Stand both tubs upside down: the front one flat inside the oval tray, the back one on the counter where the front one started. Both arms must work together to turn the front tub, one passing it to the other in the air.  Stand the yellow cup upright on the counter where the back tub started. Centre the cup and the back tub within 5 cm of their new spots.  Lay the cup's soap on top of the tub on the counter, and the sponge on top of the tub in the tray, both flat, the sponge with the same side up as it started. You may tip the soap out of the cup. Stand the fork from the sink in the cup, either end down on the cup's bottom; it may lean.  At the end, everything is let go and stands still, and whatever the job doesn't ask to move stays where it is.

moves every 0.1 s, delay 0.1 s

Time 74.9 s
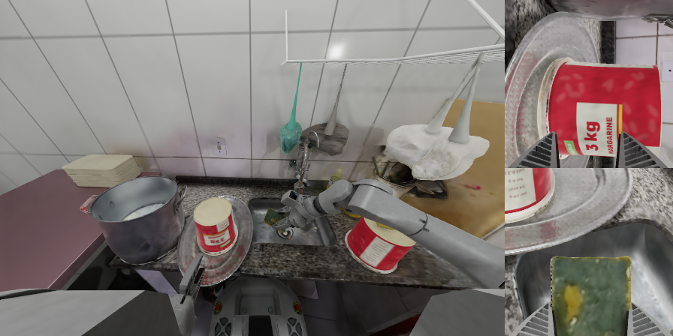C533 R521639354450580532538486592066e614581267 L457632307503530595501405530055e398557196 E500533

R460458499493486503490
R462458500492485502490
R462456503493485501490
R461457502492485501490
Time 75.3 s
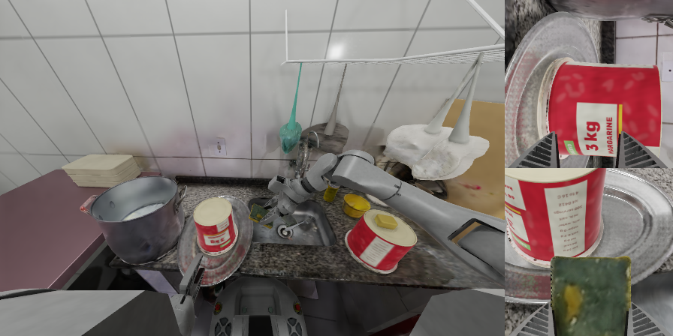C533 R506625350443582509517501598065e607574288 L457632307503530595501405530055e398557196 E500533

R457458503493485500490
R454459504494484498490
R457466504497486496490e463455552
R461471506500489495490e465455542
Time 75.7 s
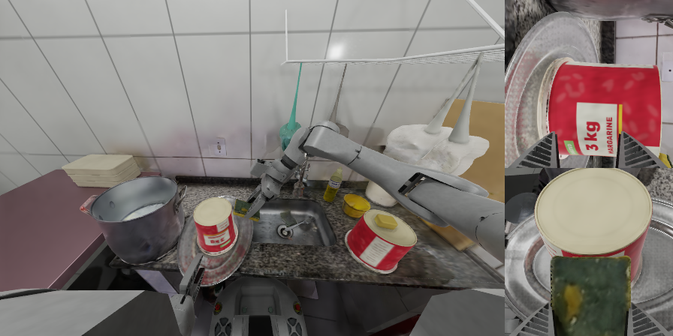C533 R489613346446583487496513599065e594562308 L457632307503530595501405530055e398557196 E500533

R464474507501491495490
R476483504501494497490
R475490503503495495490
R469496502504494490490e459463520
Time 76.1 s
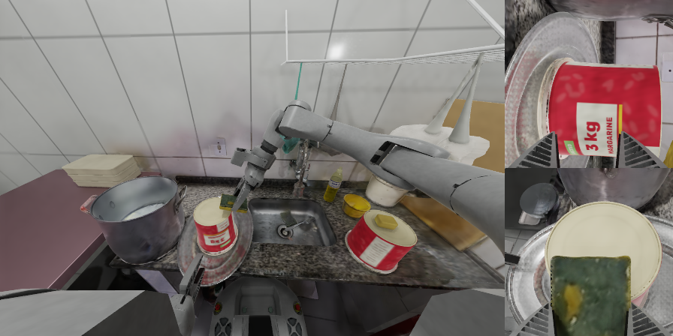C533 R480606348452586483489513599065e582550319 L457632307503530595501405530055e398557196 E500533

R466493501504494490490e454457519
R465490508507494490490
R466495506507494489490
R469497502506495490490
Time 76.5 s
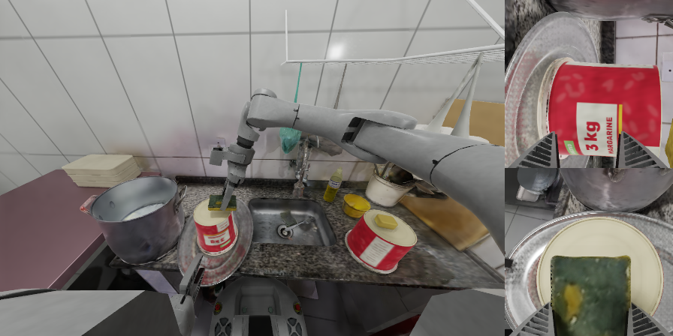C533 R467606348469594485482509598065e564536325 L457632307503530595501405530055e398557196 E500533

R476502502505496492490e460474498
R484509502503497494490e471480497
R486507505504498496490
R490505503503499498490
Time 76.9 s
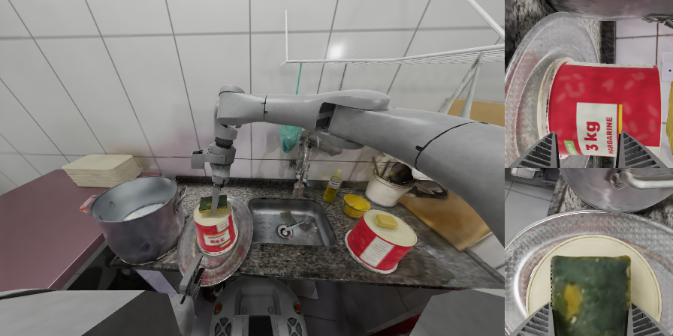C533 R460608349478597489480507598065e550529324 L457632307503530595501405530055e398557196 E500533

R496508501
R500510503e499493500
R501511502e499492500
R499504505
